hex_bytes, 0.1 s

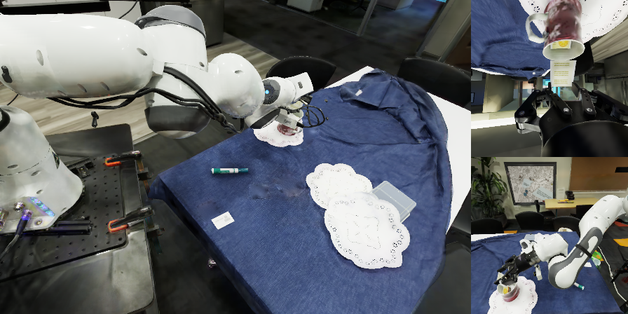R 296 506 853, 52 44 73, -82 -1 58, 56. Camera 677, 6 72 69, 100 -9 0

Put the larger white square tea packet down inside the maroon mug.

8157FD813800800800D38
